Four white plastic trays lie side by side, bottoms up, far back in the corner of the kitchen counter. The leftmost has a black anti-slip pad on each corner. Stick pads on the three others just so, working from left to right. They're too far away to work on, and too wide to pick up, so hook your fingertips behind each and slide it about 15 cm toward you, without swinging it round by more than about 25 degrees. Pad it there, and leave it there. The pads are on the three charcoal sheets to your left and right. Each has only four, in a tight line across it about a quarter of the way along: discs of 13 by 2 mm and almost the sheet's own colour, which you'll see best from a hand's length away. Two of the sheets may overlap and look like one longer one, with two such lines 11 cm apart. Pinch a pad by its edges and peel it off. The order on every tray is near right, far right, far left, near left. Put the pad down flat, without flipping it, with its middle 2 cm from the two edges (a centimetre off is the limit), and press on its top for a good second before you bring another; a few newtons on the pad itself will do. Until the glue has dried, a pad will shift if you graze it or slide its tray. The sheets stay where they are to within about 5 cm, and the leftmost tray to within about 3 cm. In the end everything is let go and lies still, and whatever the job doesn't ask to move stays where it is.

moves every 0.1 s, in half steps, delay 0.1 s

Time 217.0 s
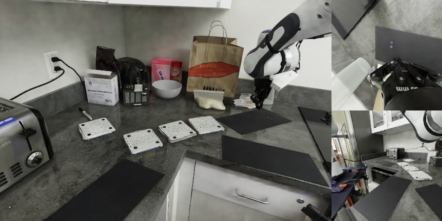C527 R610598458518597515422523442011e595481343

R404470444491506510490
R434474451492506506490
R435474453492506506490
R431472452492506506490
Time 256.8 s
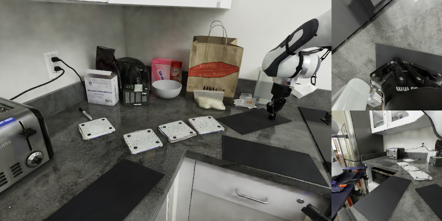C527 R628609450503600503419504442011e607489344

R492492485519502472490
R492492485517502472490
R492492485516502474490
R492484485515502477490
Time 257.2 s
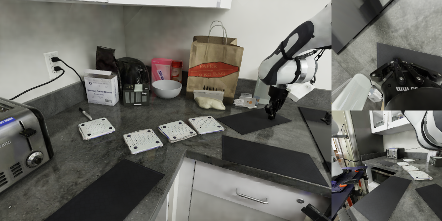C527 R628609450514598511420518443011e603484343

R492476485512502481490
R485444481507502490490
R477412478501504496490
R456404472498504499490
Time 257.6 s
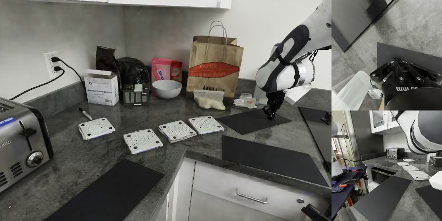C527 R626608450521596516422527444011e598480342

R442404465497504503490
R424420454494504505490
R412442446492504506490
R406458444492504506490
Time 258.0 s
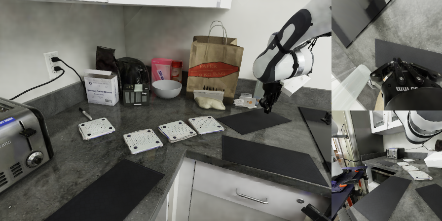C527 R616598447519597516421525443011e595473338

R404468444491504508490
R434470455493504504490
R436470457493504504490
R434468457493504504490
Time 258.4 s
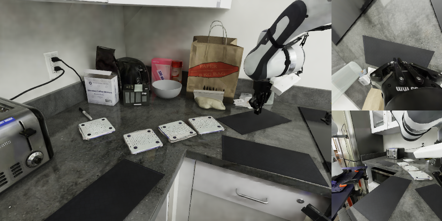C527 R604598442516598514421521442011e591468336

R420468455492504506490
R436468462494504505490
R434468461494504505490
R431468458494506506490
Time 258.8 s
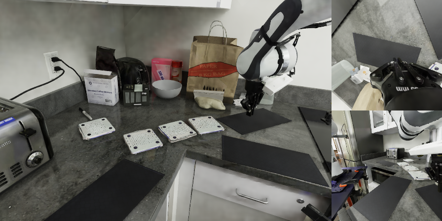C527 R594598438513598512421518442011e589466335

R420468455492506506490
R438468462494504505490
R434466463494504505490
R431468460494504505490
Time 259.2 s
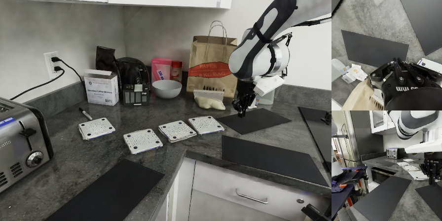C527 R582598434510599509420513441011e586464333

R421468457492504506490
R440468463493504504490
R436468464493504504490
R434468463494504505490
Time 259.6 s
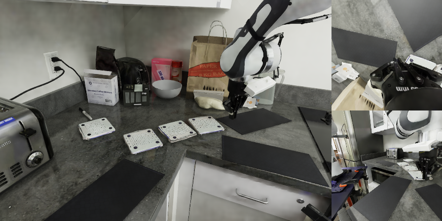C527 R572598430507600507420509441011e584463332

R423468458494504505490
R442468465495504503490
R436468464495504503490
R432468463493504504490
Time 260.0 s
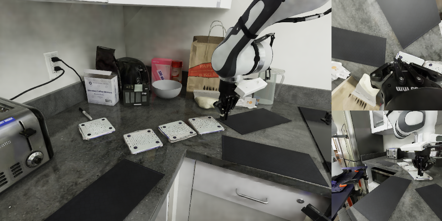C527 R561598425503600505420506441011e581462331

R423468458493504504490
R441468467495504503490
R443476468496504501490
R447482469496504501490
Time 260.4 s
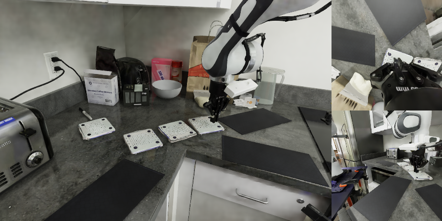C527 R550598421501600503419502441011e579462330

R449488470496504501490
R452488473496504501490
R462488480
R474494488
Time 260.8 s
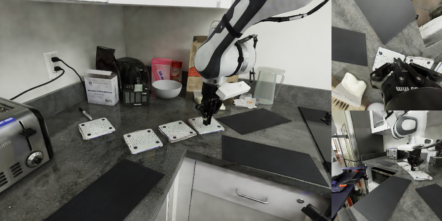C527 R543599418500600501419500441011e577462330

R485500493
R490504497
R492506500
R491506503
